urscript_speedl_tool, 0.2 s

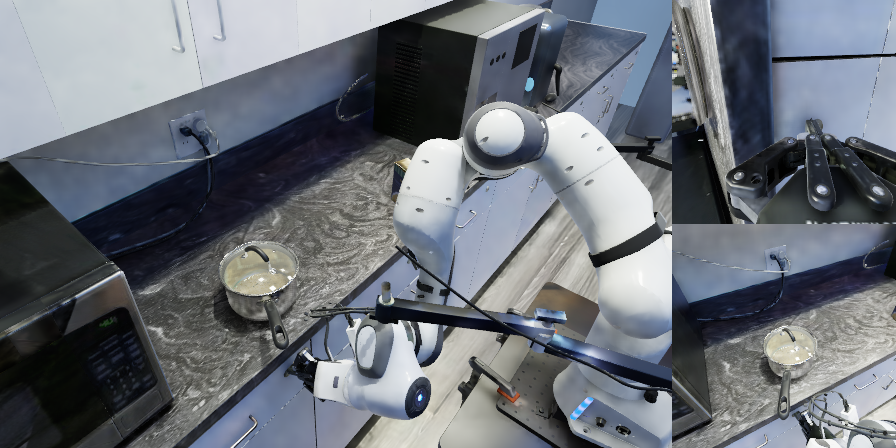R -94 878 601, -67 52 53, 40 85 -34, 0. Camera 798, 0 62 79, 100 0 0

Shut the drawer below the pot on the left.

speedl(in_tool([-0.007, 0.017, -0.008, -0.05, -0.04, -0.01]), a=5)
rq_move(254)
